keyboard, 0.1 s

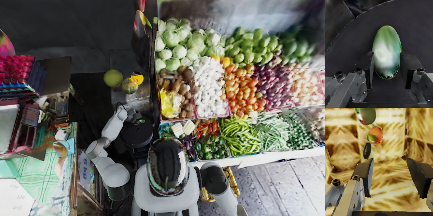R 517 1638 143, 23 97 7, 97 -24 5, 46. L -193 1388 663, 43 88 19, 40 1 -92, 32. Camera 1868, 0 86 50, 100 -1 0

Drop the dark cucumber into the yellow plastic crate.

R> a6 r19 i2 e1 j3 L> d3 r18 s3 i2 e2 l1 x32
